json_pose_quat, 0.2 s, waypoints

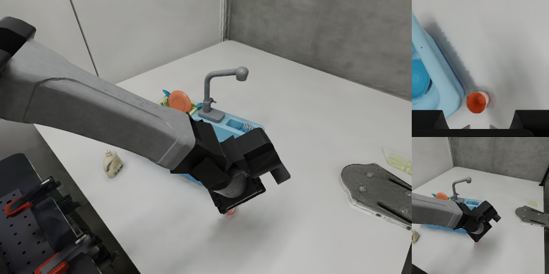R 450 -224 107, 52 5 -85, -35 -90 -27, 27. Camera 214 -394 568, 53 51 -68, 70 -72 0
{"arm": {"position": [0.450, -0.224, 0.107], "rotation": [0.084, -0.939, 0.207, -0.261], "gripper": 0.027}}

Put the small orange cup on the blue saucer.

{"arm": {"position": [0.448, -0.227, 0.111], "rotation": [0.088, -0.937, 0.209, -0.267]}}
